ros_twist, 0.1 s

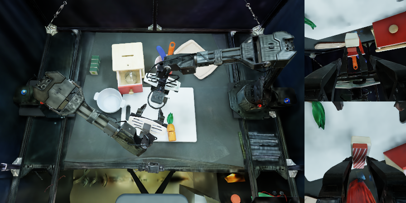R 3 -19 94, -16 12 -98, 26 96 7, 24. L -81 9 129, 80 -17 -58, 28 95 11, 55. Camera -316 14 894, 33 0 -94, 1 -100 1

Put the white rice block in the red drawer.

right_twist: {linear: {x: 0.000, y: 0.000, z: 0.000}, angular: {x: 0.00, y: 0.00, z: 0.00}}
right_gripper: {position: 0.000}
left_twist: {linear: {x: 0.089, y: -0.029, z: -0.085}, angular: {x: 0.00, y: 0.08, z: -0.05}}
left_gripper: {position: 0.056}
